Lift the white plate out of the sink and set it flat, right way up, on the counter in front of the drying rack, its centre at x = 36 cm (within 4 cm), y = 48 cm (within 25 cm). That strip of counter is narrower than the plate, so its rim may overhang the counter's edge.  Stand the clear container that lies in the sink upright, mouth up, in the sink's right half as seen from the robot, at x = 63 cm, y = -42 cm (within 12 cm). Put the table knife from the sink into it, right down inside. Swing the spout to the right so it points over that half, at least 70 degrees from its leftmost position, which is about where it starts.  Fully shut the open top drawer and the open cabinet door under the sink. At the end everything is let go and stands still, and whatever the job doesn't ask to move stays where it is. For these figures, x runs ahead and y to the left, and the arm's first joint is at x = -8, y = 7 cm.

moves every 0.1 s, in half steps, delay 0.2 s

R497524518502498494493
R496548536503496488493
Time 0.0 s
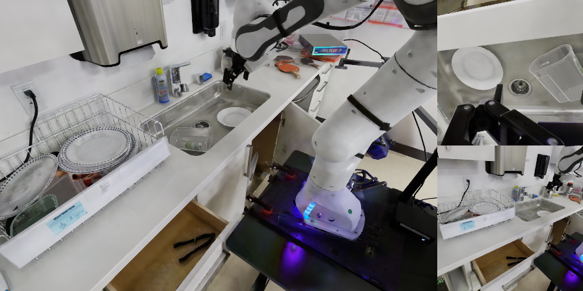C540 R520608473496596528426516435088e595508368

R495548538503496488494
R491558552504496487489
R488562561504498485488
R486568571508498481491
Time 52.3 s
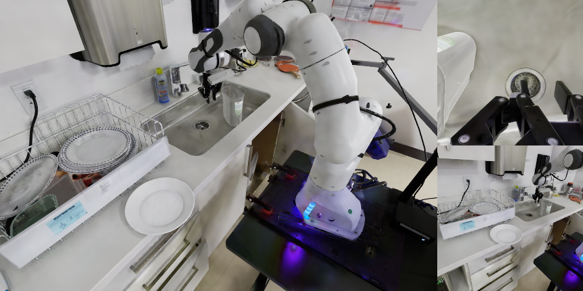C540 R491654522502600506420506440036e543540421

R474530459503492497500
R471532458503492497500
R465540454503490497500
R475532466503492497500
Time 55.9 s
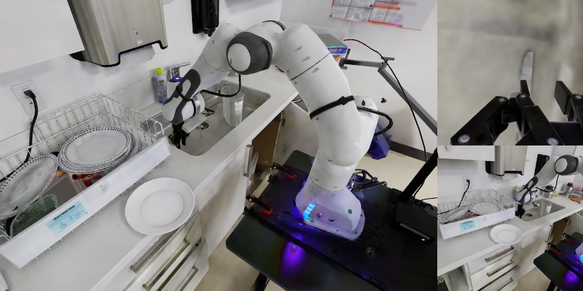C540 R454690472495600497444495417036e528551415

R499508512
R500502506
hold
R501494498
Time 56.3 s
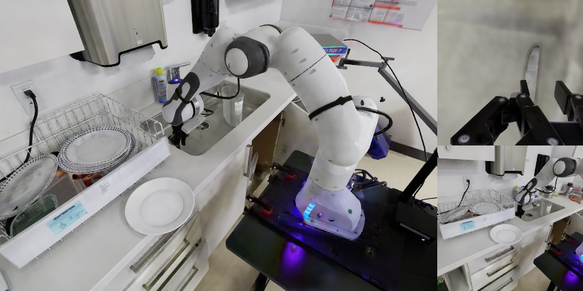C540 R453692475496600499445497417036e527553416

R501494496
R503496497
R505496497
R505496497
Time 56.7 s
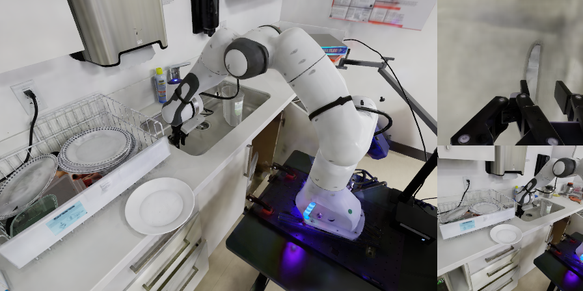C540 R453692475496600499444497417036e527554416

R505496497
R505496497
R505496497
R508520494
R511544491
R512560489
R509570492
R504564495
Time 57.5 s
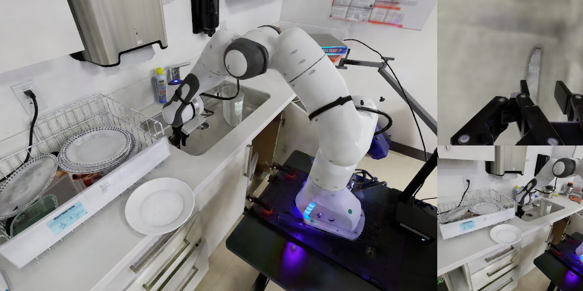C540 R455694474497600499444497417036e526555416

R497556497
R492544500
R487534500
R485528502
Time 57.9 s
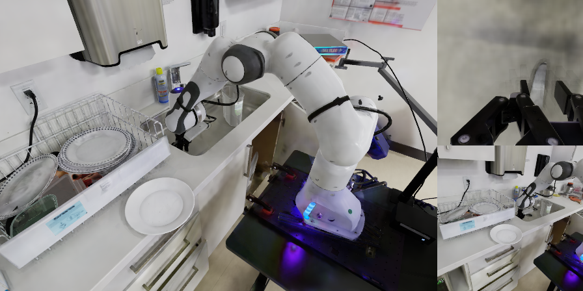C540 R457702473498600499444498417036e525558417

R482526503
R482524503
R482524503
R482524503
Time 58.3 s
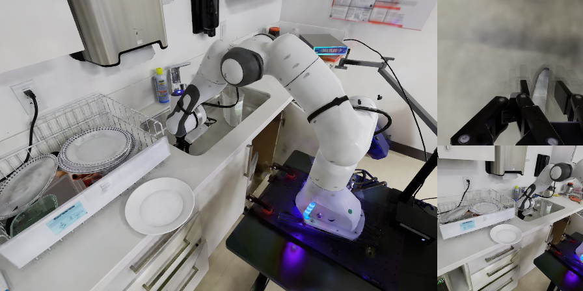C540 R457704473498600499444498417036e525560417

R483526501
R483526501
R483526501
R482522503499500504464
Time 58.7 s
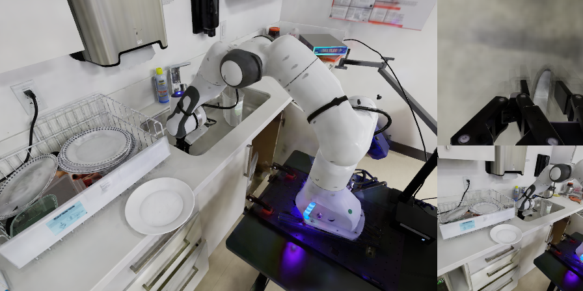C540 R457706473498600499444498417036e524561417

R482518503499500504464
R485518502499500504467
R487518500499500504477
R487518500499500504485
